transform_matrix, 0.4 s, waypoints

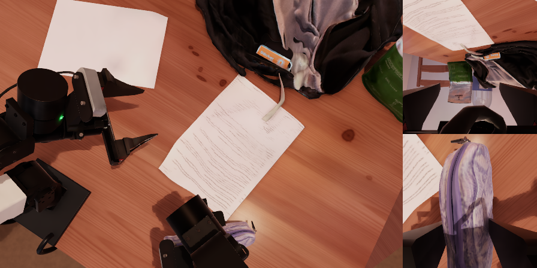R 102 -51 82, 0 0 -100, -73 -69 1, 45. L 236 181 185, 64 -57 -52, 64 76 -5, 88. Camera 144 7 752, 20 11 -97, 52 -85 1
right matrix: 0.686 -0.728 -0.003 0.102 -0.728 -0.686 -0.004 -0.051 0.001 0.005 -1.000 0.082; gripper: 0.045
left matrix: -0.424 0.642 0.638 0.236 0.301 0.765 -0.570 0.181 -0.854 -0.049 -0.518 0.185; gripper: 0.088

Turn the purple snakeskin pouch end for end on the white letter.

right matrix: 0.375 -0.927 -0.005 0.222 -0.927 -0.375 -0.008 -0.059 0.006 0.007 -1.000 0.082; gripper: 0.000
